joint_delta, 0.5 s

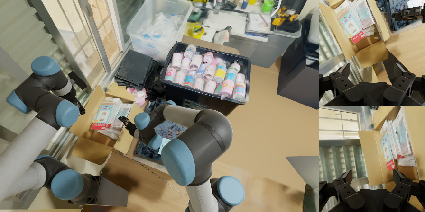R joints -141 -64 112 -21 78 -96, 365 180 369, 55 71 -44, -27 -35 -90, 80. L joints -205 -118 116 -88 -89 16, 327 352 620, 1 2 -100, -66 -75 -2, 85. Camera -81 -48 1362, 50 1 -87, 3 -100 0

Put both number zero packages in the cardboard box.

R431510520428398519501
